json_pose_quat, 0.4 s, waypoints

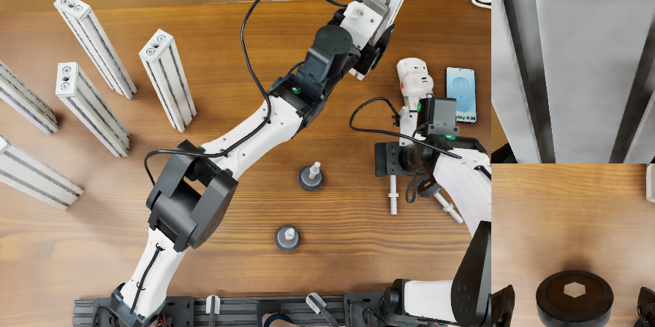R 304 -288 57, 27 -1 -96, -2 -100 1, 81. L 511 -206 265, 74 -66 -11, -66 -75 0, 61. Camera 28 32 911, 31 1 -95, -2 -100 -2
{"right": {"position": [0.304, -0.288, 0.057], "rotation": [0.004, 0.991, -0.008, 0.137], "gripper": 0.081}, "left": {"position": [0.511, -0.206, 0.265], "rotation": [0.235, 0.697, -0.265, 0.624], "gripper": 0.061}}

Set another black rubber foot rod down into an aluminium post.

{"right": {"position": [0.293, -0.286, 0.022], "rotation": [0.004, 0.994, -0.014, 0.112], "gripper": 0.080}, "left": {"position": [0.512, -0.207, 0.190], "rotation": [0.225, 0.722, -0.274, 0.594], "gripper": 0.044}}
